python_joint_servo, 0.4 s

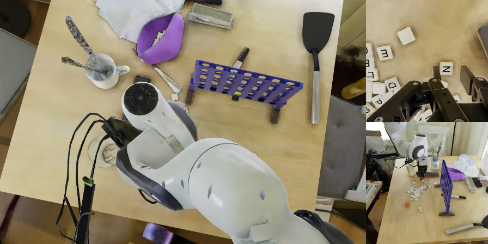R joints 13 35 26 -123 -32 152 89, 410 370 36, 0 0 -100, 40 92 0, 32. Camera 297 236 1051, 16 6 -99, 39 -92 1
arm.servo_j([0.235, 0.617, 0.447, -2.151, -0.561, 2.649, 1.545])
arm.gripper.move(0.032)

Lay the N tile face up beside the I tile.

arm.servo_j([0.251, 0.644, 0.424, -2.143, -0.576, 2.668, 1.574])
arm.gripper.move(0.033)
